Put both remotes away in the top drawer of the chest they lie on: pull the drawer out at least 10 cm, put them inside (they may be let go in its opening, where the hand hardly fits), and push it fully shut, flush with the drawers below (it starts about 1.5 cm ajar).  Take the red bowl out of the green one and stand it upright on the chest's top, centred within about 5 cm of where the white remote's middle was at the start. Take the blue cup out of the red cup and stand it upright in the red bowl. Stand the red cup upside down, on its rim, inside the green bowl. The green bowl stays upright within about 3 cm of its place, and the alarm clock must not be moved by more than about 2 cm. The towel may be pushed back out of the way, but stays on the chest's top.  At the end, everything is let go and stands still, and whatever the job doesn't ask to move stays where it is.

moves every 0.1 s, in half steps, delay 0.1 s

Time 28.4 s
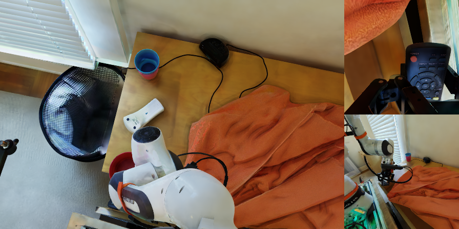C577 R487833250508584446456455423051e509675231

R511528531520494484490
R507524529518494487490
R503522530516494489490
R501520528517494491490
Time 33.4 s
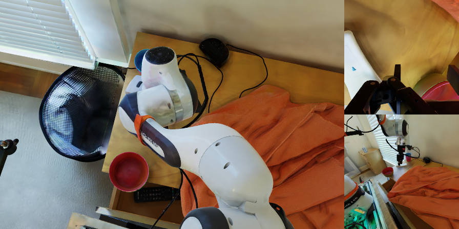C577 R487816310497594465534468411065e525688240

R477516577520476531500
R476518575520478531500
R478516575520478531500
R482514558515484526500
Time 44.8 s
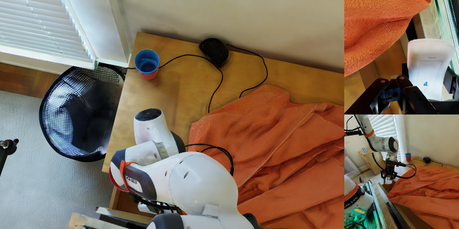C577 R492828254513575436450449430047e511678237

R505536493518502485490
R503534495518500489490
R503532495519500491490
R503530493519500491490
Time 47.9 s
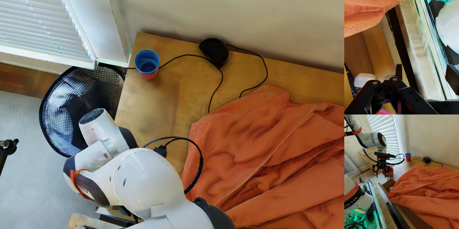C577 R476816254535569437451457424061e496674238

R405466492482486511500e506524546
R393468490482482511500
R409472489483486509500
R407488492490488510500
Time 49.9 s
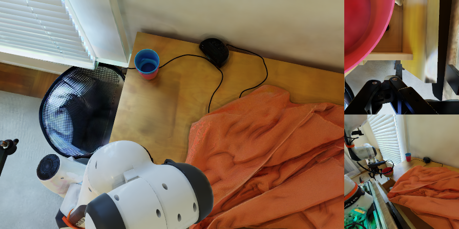C577 R443843259524594477479482404061e488683254

R486554515503482493500
R483536531508470488500
R484520545511462482500
R489510563517456479500
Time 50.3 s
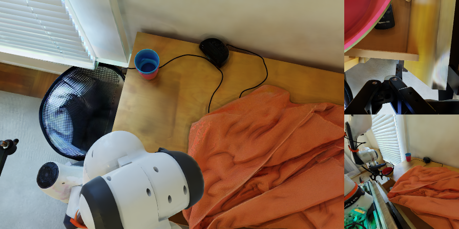C577 R443851259528595483489486402062e483688260

R493506578520454476500
R495506588523452478500
R497506600526454477500
R498506606526454477500
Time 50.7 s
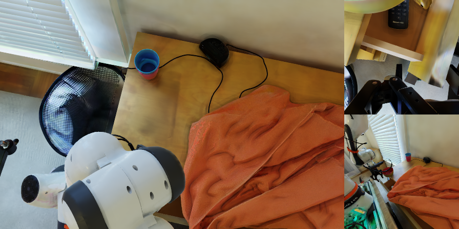C577 R442851265539592500512494401062e476689261

R501506611529466481500
R503506611528476487500
R502508595523486492500
R504508584517494495500e489518516
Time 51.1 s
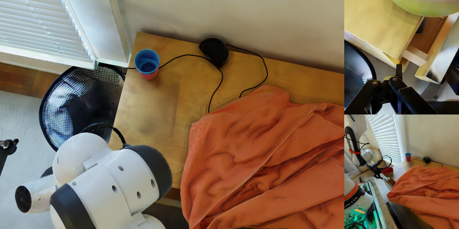C577 R443851277544588519530506405061e471690261

R504508572511498496500e493518516
R504508560510500496500
R502508548506500497500
R501510542
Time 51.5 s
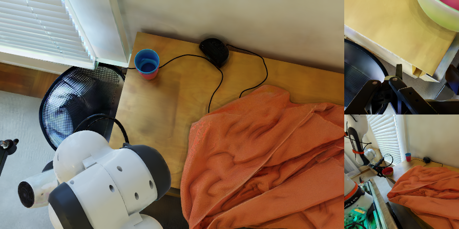C577 R444851286545586525532511406061e470690261

R501510538
R500510536
R500510536
R501510538
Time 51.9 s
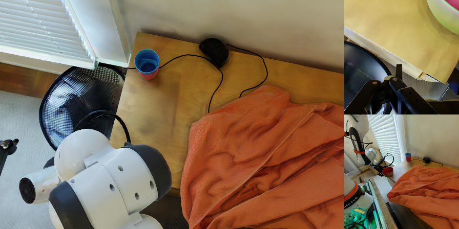C577 R445850289545585526531512406061e471690261

R499510539
R498510535
R497510529
R497510529
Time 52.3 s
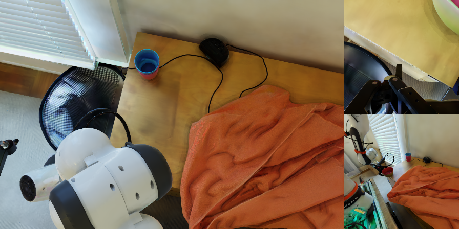C577 R445850290545585526531512406062e471691262

R497510529
R497510529
R497510529
R497510529
R497510529
R468510524493502509500
R438512517489506518500
R427512515488508522500
R426502517478512526500
R430494518470514527500
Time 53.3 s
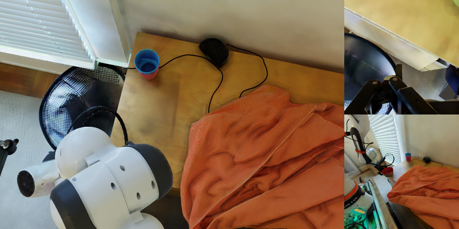C577 R439851291539589523529513405061e472691262

R451478523460516529500
R469466522456516530500
R497452519452514529464
R515438516452512527464
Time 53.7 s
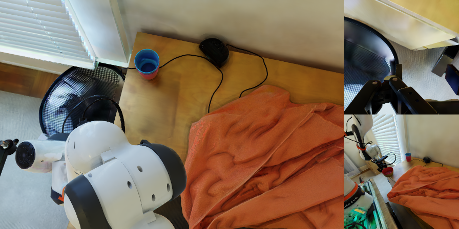C577 R432847295528596506520500402060e479690262

R533422515451510525467
R547410512451508521476
R565398509452506518485
R572388506452506518494
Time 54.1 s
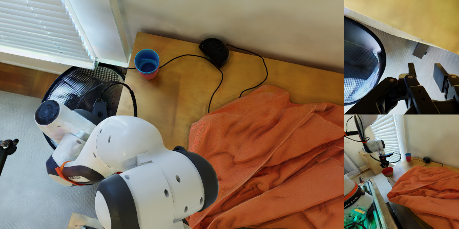C577 R437836299516597483515480403028e492688259

R584386504463506519500
R589388501472506517500
R601396495490506512500e501428388
R610402489505506507500e451410358
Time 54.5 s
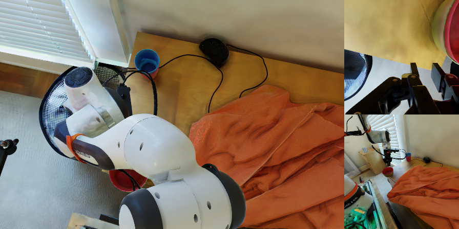C577 R448824301507594468513467406025e501684252

R584430481507502503500
R557458476506498497500
R526486477503496495500
R501494482
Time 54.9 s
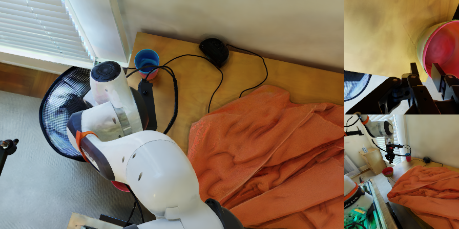C577 R462812302503595470511469405025e499674237

R494496489
R495494493
R498494498
R498496500
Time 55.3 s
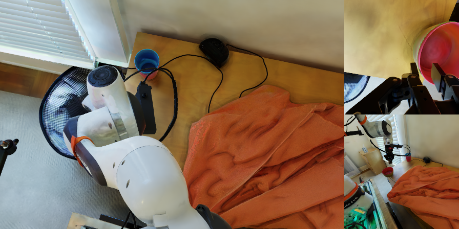C577 R462812300505595470512470405025e496673235

hold
R496500501
R496500501
hold
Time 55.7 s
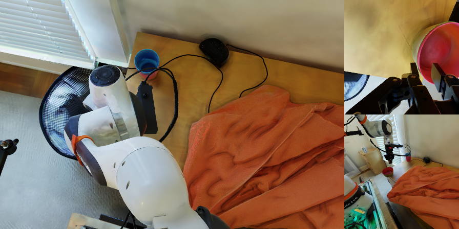C577 R462812300504595470512470405025e495673234

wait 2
R499518496
R501530492
R500542490
R503544491
R499536494
R499532496
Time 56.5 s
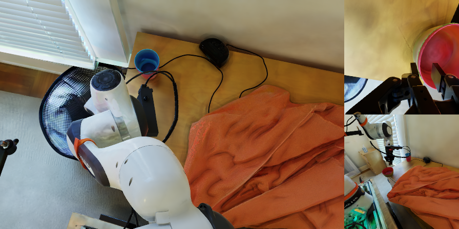C577 R463815298504595470513470405025e497673236

R497530496
R499530496
R499530496
R499530494
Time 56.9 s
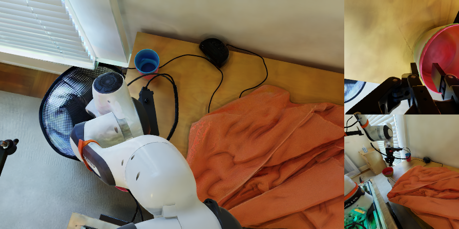C577 R463818298503595470513470405025e499675238

R499530496
R500524498
R500518498
R498514500
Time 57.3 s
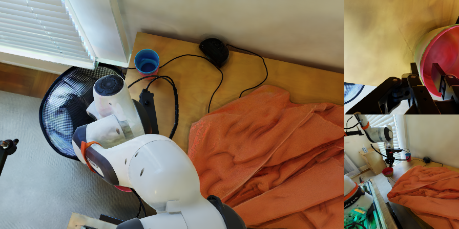C577 R463820297503595470513470406025e500676239

R500512500
R500512502
R500512502
R500510500
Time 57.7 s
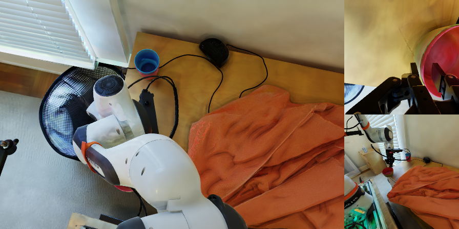C577 R463821297503595470513470405025e500676240

R498508500
R498504502
hold
R501498504
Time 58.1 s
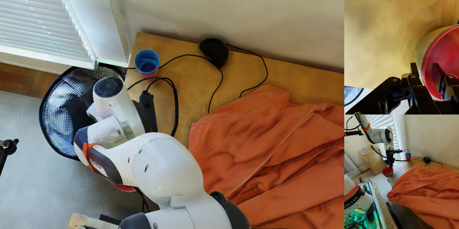C577 R463823296503595470512470405025e502677241

R501496504
R501496504
hold
hold
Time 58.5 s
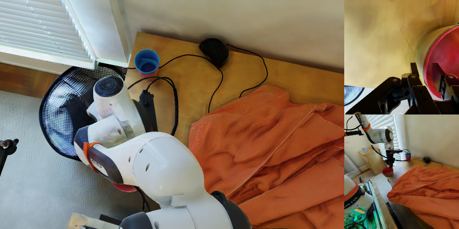C577 R463822297503595470512470405025e502677241

hold
R502498498498500498475
R502498498498500498475
R502498498498500498477
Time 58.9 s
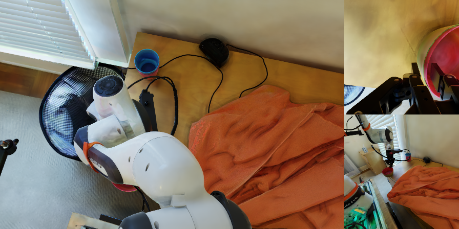C577 R462822297503595470512470405018e502677241

R504498497498500498487
R504498497
hold
hold
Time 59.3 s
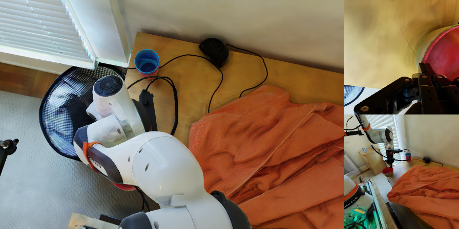C577 R463822297503595470512470406003e502677241

hold
hold
hold
hold
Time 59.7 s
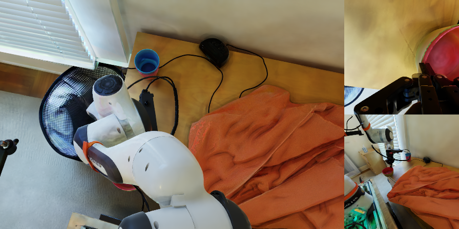C577 R463822297504595469512469406003e502677242

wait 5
R501500508
R502500514
R503504518494500499497
R503510518490500500497
R500522510473500499497
R497532505461500499497
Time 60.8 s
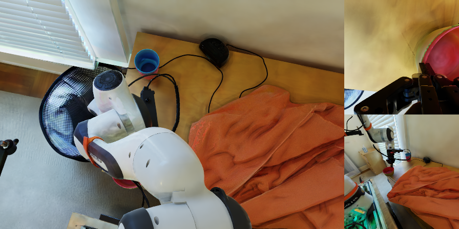C577 R464822299506594466511466407003e502679244

R492532503467500500497
R487528506478502504497
R487502506489502506497
R489480504497502505497
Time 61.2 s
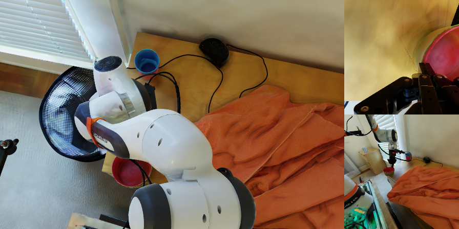C577 R465823299508588453510452413003e506685252

R488470502509500507497
R488462502519500507497
R492460501530500507497
R501464496538500506497
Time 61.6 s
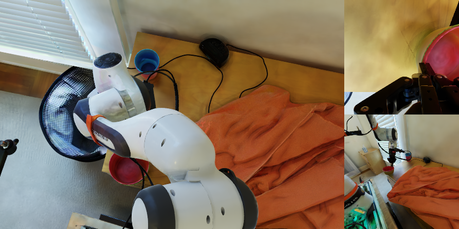C577 R463820301505589455510455411003e506684251

R510476488531498503497
R517488483520496499497
R518496485512496498497
R510500490508496501497
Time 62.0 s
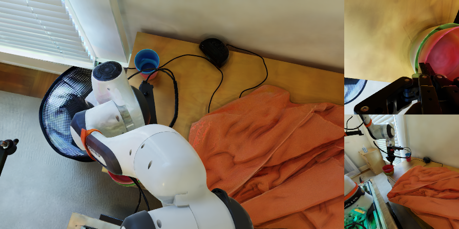C577 R463817301504594466510466406003e502677242

R505502493507498503497
R503502495505498503497
R503502495
hold
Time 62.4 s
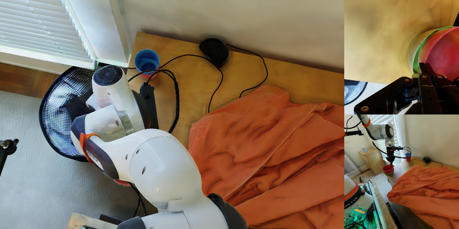C577 R463817300504595468511468406003e500676240

hold
hold
hold
hold
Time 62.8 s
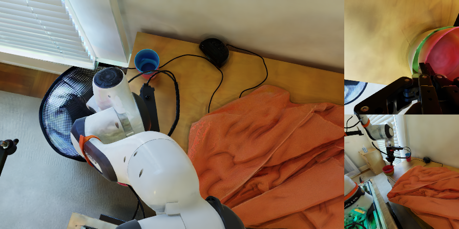C577 R464817300504595469512469406003e499675239

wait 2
R501468520500498500497
R503438538500494500497
R509440565500490500497
R517456584500486498497
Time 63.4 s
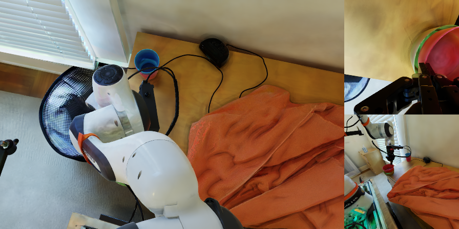C577 R463814303503596471513470405003e499675238

R516478593498486498497
R517498597494484499497
R513514599492484501497
R513524599490486502497
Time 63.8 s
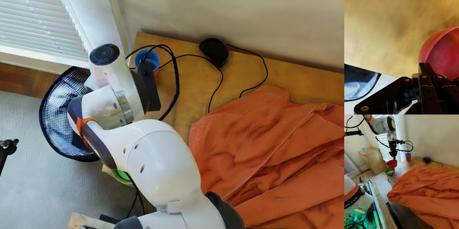C577 R466808315507596474520473406003e500677242

R513538601490486502497
R513548599490486502497
R512552591492488499497
R510548569492490499497
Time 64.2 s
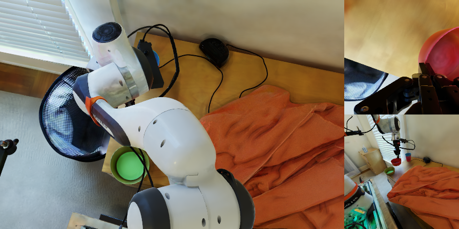C577 R467809329508596474527473408003e505685252

R509554551491494497497
R510556535491494497497
R513556526493496495497
R512554520493496495497
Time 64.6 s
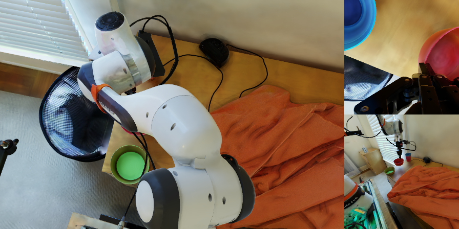C577 R467814336507596474530473409003e507692259

R513550518493498495497
R513542514495498495497
R512538510495498493497
R511538506495498493497
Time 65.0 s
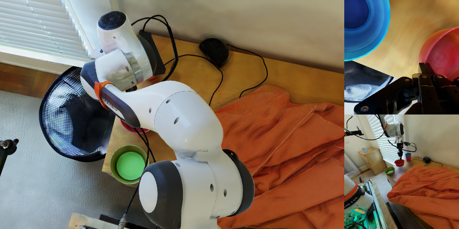C577 R467818339507596473531472409003e508696262

R511540504495498493497
R511542504495498493497
R513540504495500495497
R513534504497500494497
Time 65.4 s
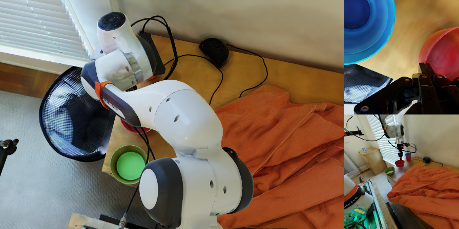C577 R467821339507596472532471410003e508697264

R511530506497500494497e493520519
R511526506497500494521
R509526507497500494521
R509524505497500494520
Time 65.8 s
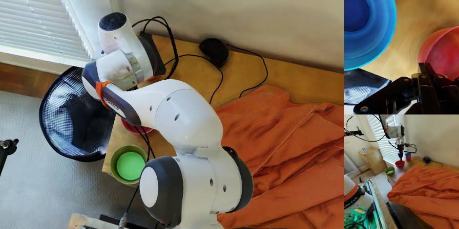C577 R468822339508596472532471410008e508698264

R507522503497500494511
R505516503
R502510502
hold
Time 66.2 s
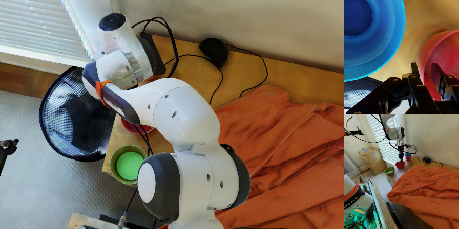C577 R469825339509595471532470410024e507699266

R504498497
R502494498
R502494498
R500496498
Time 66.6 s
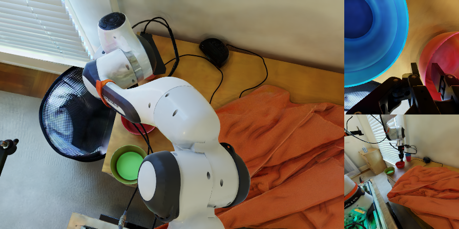C577 R469825340510595470531469410024e507700267

R499496496
R499496496
R499496496
R500496498
R500496498
R500496498
R502498498
R502498498
R504498497
R504498497
R504498497
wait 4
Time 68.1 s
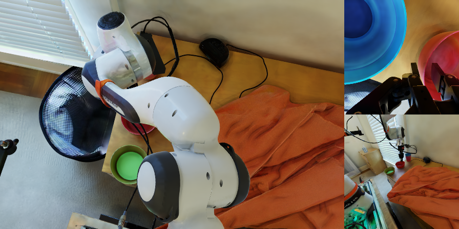C577 R469824340510595470531469410024e507700266

hold
hold
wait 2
R499462508510508496500
R501424516517516491500
